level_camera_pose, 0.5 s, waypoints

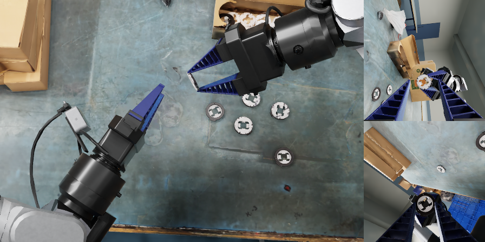R 34 700 290, -83 55 -8, 46 59 -67, 37. L -36 701 264, 52 -3 86, 4 -100 -7, 53. Camera 862, 1 96 29, 100 -1 0
R508675323417555492546559433037 L491675316552497586504400493053

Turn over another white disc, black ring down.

R504674323411545490536554424000 L494675318552496586504400493054
